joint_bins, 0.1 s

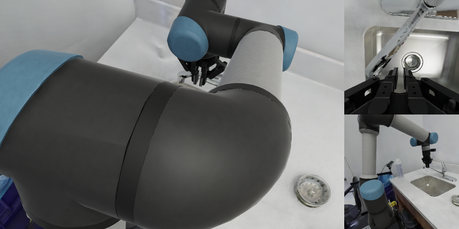R joints -176 -73 100 -116 -90 5, 559 178 157, -1 0 -100, 0 -100 0, 12. Camera 7 14 818, 52 23 -82, 41 -91 1

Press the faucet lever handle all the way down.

125 137 112 135 128 125 34
